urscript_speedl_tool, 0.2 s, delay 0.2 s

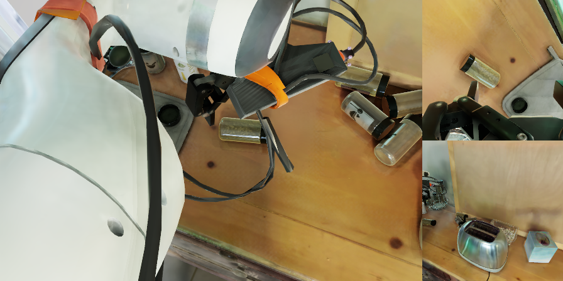R -59 614 344, -18 98 -7, -86 -19 -47, 87. Camera 810, -14 89 43, 99 16 0

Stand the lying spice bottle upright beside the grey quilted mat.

speedl(in_tool([-0.009, -0.067, 0.095, 0.01, -0.12, -0.72]), a=5)
rq_move(1)
